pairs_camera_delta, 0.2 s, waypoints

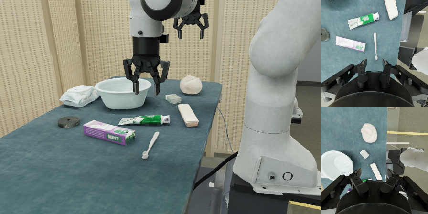R 130 -297 1187, 3 94 33, 94 8 -32, 85. L -42 -51 823, -1 94 34, 96 10 -26, 51. Camera 433, -1 -94 -34

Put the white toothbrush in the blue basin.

L: position x=+6 y=+41 z=+36 rotation rx=+0.2 ry=-1.5 rz=-1.7 grip=-9
